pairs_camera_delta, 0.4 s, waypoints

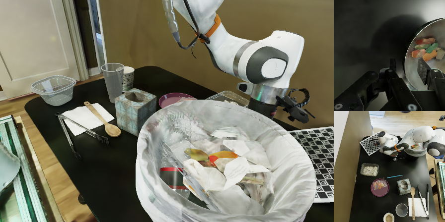R 258 120 623, -12 90 41, -33 36 -87, 34. Camera 498, 5 -83 -56

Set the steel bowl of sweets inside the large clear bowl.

position x=+6 y=+5 z=+3 rotation rx=+0.3 ry=+0.4 rz=-1.3 grip=-1
